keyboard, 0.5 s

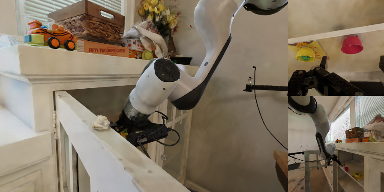R -85 256 544, -41 74 54, -80 0 -61, 88. Camera -31, 1 18 98, 100 -6 0

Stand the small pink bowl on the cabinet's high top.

-
